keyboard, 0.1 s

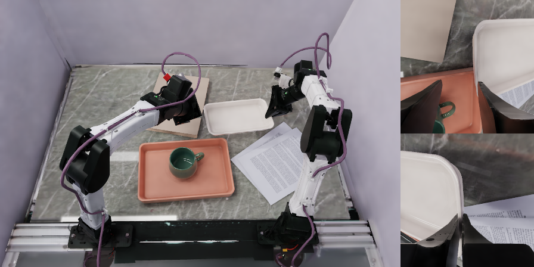R 281 862 624, -49 84 24, 87 46 15, 6. L -8 807 571, 33 75 58, 88 -46 9, 50. Camera 966, 2 85 52, 100 -2 0

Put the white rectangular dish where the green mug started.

R> x6 L> d2 s2 x1
